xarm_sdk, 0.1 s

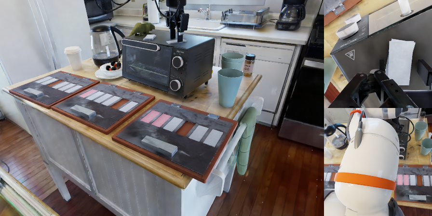R 732 -163 222, 0 0 -100, 53 85 0, 54. Camera 1 -567 410, 71 47 -52, 54 -84 -3
arm.set_servo_cartesian([731.5, -163.1, 222.1, 179.9, 0.2, 148.2])
arm.set_gripper_position(516)

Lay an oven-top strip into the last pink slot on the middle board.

arm.set_servo_cartesian([729.1, -163.5, 222.2, 180.0, 0.1, 148.3])
arm.set_gripper_position(510)
